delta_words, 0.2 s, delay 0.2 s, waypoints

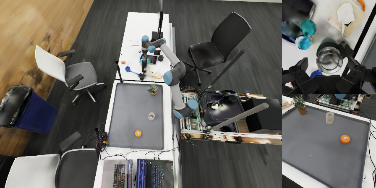R 46 1240 1134, 1 100 -1, 28 -1 -96, 85. Camera 1502, 0 89 45, 100 0 0

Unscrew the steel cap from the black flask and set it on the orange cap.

R right 2 down 7 near 3 tipaway 0 close 4
